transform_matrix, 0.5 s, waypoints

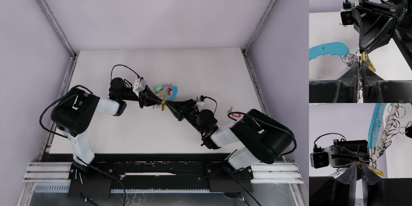R 269 -49 167, 79 62 -2, -6 4 -100, 3. L 283 -4 168, -14 -99 4, -99 14 2, 2. Camera -115 -1 853, 49 3 -87, 0 -100 -3
right matrix: 0.614 -0.058 0.787 0.269 -0.786 0.042 0.616 -0.049 -0.069 -0.997 -0.020 0.167; gripper: 0.003
left matrix: 0.030 -0.990 -0.136 0.283 0.041 0.137 -0.990 -0.004 0.999 0.024 0.045 0.168; gripper: 0.002

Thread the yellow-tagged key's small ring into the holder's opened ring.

right matrix: 0.517 -0.072 0.853 0.273 -0.851 0.067 0.521 -0.053 -0.094 -0.995 -0.026 0.168; gripper: 0.000
left gripper: 0.000
